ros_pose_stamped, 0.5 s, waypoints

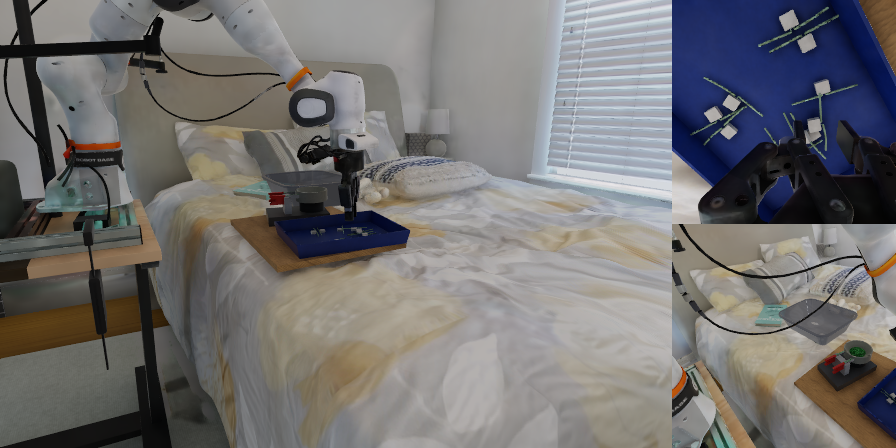R 594 -305 82, 5 1 -100, 59 81 4, 36. Camera 164 -1309 344, 35 90 -25, 93 -36 0
pose: {position: {x: 0.5940, y: -0.3047, z: 0.0825}, orientation: {x: 0.309, y: 0.951, z: 0.015, w: 0.022}}
gripper: {position: 0.0363}

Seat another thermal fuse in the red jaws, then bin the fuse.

pose: {position: {x: 0.5956, y: -0.3045, z: 0.0662}, orientation: {x: 0.308, y: 0.951, z: 0.014, w: 0.022}}
gripper: {position: 0.0355}
